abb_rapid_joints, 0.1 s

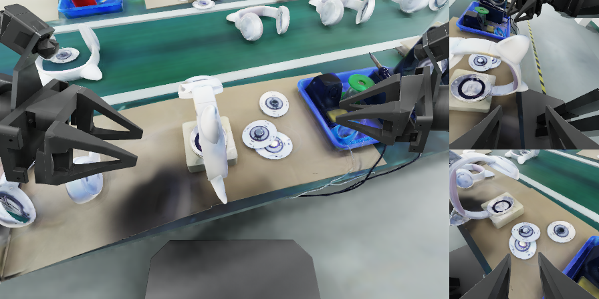R joints -18 66 25 -128 -73 19 41, 428 -166 154, 37 78 -50, 90 -43 0, 32. L joints 76 -79 -89 132 97 -27 -29, 345 141 193, 1 -89 -45, -93 -18 33, 49. Torso joints 160. Base. Camera 220 27 397, 50 0 -87, 0 -100 0
T_ROB_R: MoveAbsJ [-18.1,65.7,24.5,-127.9,-72.6,19.2,40.9], vmax, fine, tool0;
T_ROB_R: g_MoveTo 31.5;
T_ROB_L: MoveAbsJ [75.8,-79.0,-89.2,131.9,96.5,-26.7,-29.3], vmax, fine, tool0;
T_ROB_L: g_MoveTo 48.8;
Set_torso [160.0];
Set_base [0.0,0.0,0.0];

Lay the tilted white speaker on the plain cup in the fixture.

T_ROB_R: g_MoveTo 31.8;
T_ROB_L: MoveAbsJ [76.4,-79.9,-88.9,131.6,97.7,-27.8,-30.2], vmax, fine, tool0;
T_ROB_L: g_MoveTo 50.1;
Set_base [-0.1,-0.1,0.0];
